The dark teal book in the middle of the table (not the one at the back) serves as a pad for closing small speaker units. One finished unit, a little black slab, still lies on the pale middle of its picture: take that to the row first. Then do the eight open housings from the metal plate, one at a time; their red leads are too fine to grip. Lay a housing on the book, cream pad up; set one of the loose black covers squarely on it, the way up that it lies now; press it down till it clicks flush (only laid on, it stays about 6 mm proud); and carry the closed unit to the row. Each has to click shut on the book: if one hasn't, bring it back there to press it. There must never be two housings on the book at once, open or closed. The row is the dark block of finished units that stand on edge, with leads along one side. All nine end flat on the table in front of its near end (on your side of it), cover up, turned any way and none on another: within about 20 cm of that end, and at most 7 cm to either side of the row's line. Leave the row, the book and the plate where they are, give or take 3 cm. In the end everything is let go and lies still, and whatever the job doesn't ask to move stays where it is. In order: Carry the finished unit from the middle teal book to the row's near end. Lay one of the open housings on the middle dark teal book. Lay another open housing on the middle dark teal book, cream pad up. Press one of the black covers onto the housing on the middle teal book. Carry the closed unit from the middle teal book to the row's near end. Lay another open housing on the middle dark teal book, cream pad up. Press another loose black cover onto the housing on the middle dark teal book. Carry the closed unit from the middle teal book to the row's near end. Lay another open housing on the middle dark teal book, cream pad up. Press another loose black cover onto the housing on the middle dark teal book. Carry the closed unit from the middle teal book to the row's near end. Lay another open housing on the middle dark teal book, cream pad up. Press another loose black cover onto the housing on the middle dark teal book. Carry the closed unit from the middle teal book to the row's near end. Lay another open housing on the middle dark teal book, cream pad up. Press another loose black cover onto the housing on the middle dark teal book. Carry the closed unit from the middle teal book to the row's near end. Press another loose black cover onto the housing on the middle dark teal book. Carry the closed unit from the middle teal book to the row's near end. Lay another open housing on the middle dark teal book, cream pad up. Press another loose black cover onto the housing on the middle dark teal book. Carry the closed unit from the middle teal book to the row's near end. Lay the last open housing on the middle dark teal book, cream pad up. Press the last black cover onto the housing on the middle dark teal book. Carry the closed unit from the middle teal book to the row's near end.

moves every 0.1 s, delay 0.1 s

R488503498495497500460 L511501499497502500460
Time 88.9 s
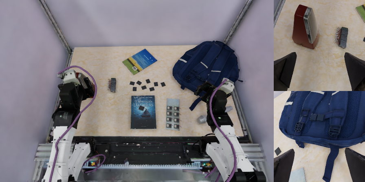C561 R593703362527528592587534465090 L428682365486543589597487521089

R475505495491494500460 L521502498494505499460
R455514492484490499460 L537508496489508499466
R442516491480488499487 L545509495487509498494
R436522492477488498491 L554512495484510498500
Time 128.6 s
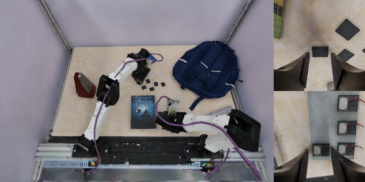C561 R542739326505582556599505485039 L502741402512597520584501446039

R503507498498501496479 L498522495496500502479
R503507498498501496479 L498519496497500502479
R501506498499501498483 L498514497498500502484
R503506497499501497491 L498512498498500501491
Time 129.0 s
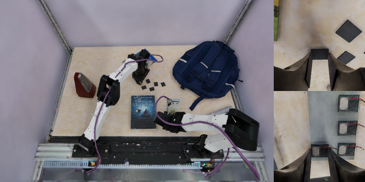C561 R542740326506583556599504485028 L502743402511598519584501446028

R501502498500501500491 L499505499500500501491
R499497499501501502491 L500497501501500500491
R496490501502501505490 L501474496505498497490
R493483503504501509490 L503451492510496494490
R492480503505501510490 L502444477511493493490
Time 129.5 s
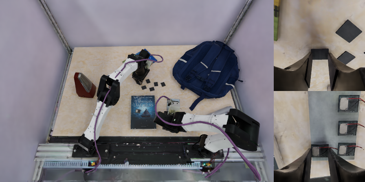C561 R542739326504582557599505484028 L501743401511598519584501446028

R493481503504501509490 L505438469513491491490
R496490501502501505490 L508448459512487490490
R499495500 L507465451510484491490
R499498499 L505485443505482492490
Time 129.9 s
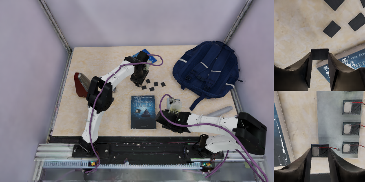C561 R540734327498580560598514485028 L501729388513596526588500453028

R499498499 L503496439503480494490
R499498499 L502499440502480494490
R499498499 L502499443502479494490
R499498499 L501502450501480495490
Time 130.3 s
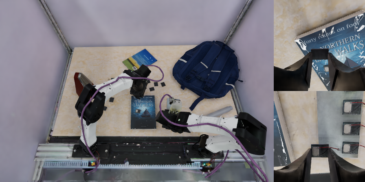C561 R540734327498580560598514484028 L500730366511596526594499466028

R500498499 L500506456500482497490
R500498499 L499509470500485499490
L497510480500488501490
L498504492501492500490
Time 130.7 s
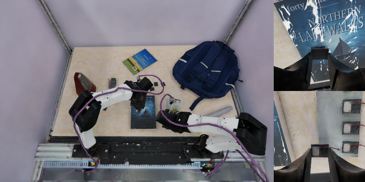C561 R540734327498580560597515483028 L500733351508597524598498479028

L497500499502494499490
L497499501503497499490
L497499501503498499490
L497498501
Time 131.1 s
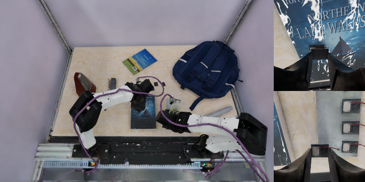C561 R540734327498580560598515483028 L500734350506597524599498484028

L498497502
L498496502
L499496501
L499498501
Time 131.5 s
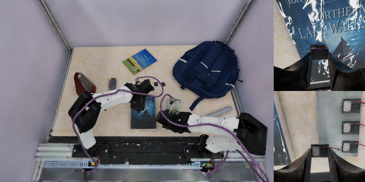C561 R540734327498580560598515484028 L499734351506596526599498485028

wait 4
L500497499
L500492499501500498490
L499497498500500500490
L497502496499500501490
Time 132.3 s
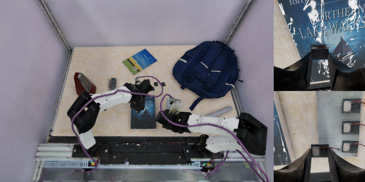C561 R540734327498580560598515484028 L499733351507596527599497485028

L498504496
L498505496
L499503498
L499503498
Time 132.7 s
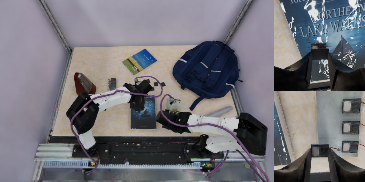C561 R540734327498580560598515484028 L499733350507596527599497485028

L499503498
L499503498
L499503498
L499503498
L499503498
L499503499
L499502499
L499502499
L499502499
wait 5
L500501500
L500503500499500501490
L499506500
L499509500498500502490
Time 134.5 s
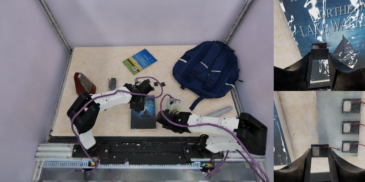C561 R540734327498580560598515484028 L498734350506596526599498485028

L499509500498500502490
L499509499498500502490
L499508500
L499507500499500501490
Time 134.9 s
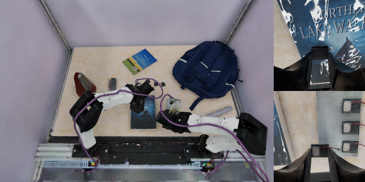C561 R540734327498580560598515484028 L498737349503597524599501485028

L499508500498500502490
L498511499497500503490
L498511499497500503490
L497514498497500503490
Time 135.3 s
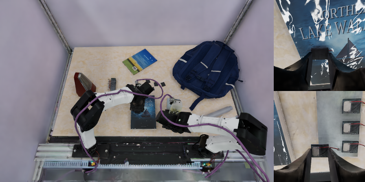C561 R540734327498580560598515484028 L498738349502597523599502485028

L497516498497500504490
L497517497496500504490
L498514498497500503514
L498510499498500502500
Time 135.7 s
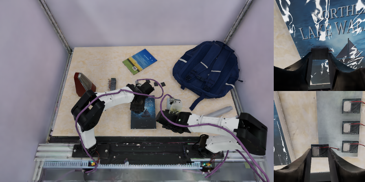C561 R540734327498580560598515484028 L498738349501597522599502485028

L500503500500500499489
L503495502502500496479
L505485503504500494483
L505476504506500492490
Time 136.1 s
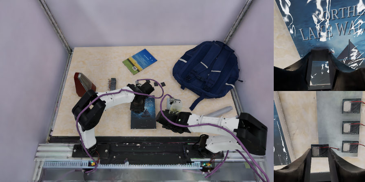C561 R540734327498580560598515484028 L497739349500598522599503485028

L505476504506500492490
L506478505505500493490
L505485504504500494490
L504491503503500496490
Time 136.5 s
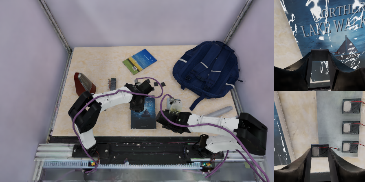C561 R540734327498580560598515484028 L498735349504597525599500485028

L504492503502500496490
L504491503502500496490
L504492503502500496490
L504492503502500497490
L503495502
L502499501
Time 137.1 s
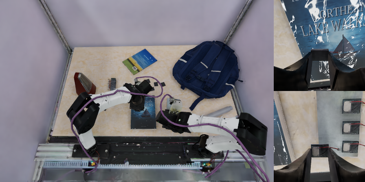C561 R540734327498580560598515484028 L499733350506596527599498485028

hold
hold
R488491507503495503490 L489496504502500498490
R476483513505489505490 L476491508504500497490
R461482522505480502490 L455493513505500497490
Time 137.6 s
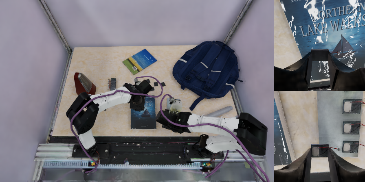C561 R539733327497579561598516485028 L498732350507596527599497485028

R450485528504473499490 L439494519506501498490
R441494532502466495490 L429506521504502501490
R438499534502461493490 L425516519501504504490
R435499535502458494490 L430524515498506506490
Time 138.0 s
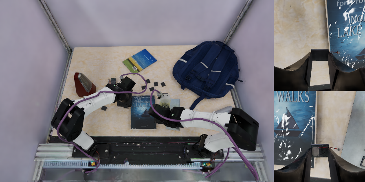C561 R525729336484578561599514508028 L479731356508595532599495491028

R433498534502456495490 L436527512496507506490
R438500531501459496490 L455523507496508504490
R444503527500462496490 L471519504496508503490
R462507518499470497490 L488518500495508502490
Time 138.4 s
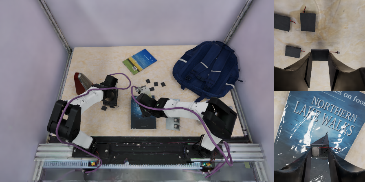C561 R506730348469579553590507543028 L458738360502596529600500492028

R475509511498478497490 L496520496494507502490
R489512504497486498490 L498520493493505502490
R495514502496491498490 L497518493493503503490
R499514500496495498490 L497514494494503502514
